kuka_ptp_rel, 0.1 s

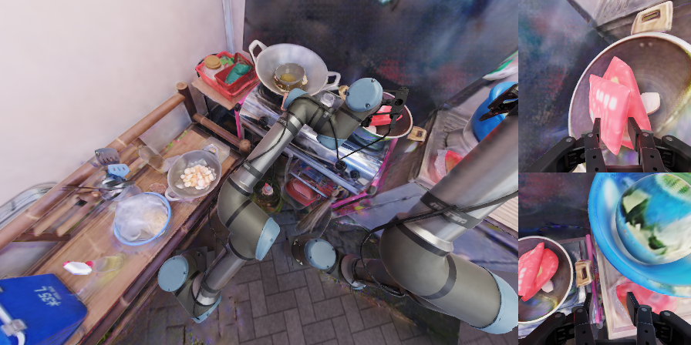R joints -125 -94 -38 -119 86 14, 306 -699 664, 22 -26 -94, -76 -65 0, 48. L joints -138 -140 -16 -62 81 61, 502 -525 515, 37 -70 -61, -77 15 -63, 39. Camera 85 -8 984, 38 -9 -92, -11 -99 5

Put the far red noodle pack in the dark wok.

R: GRIP(47.7)
L: PTP_REL {A1 0.28, A2 3.24, A3 -4.75, A4 3.41, A5 -0.18, A6 0.21}
L: GRIP(39.5)
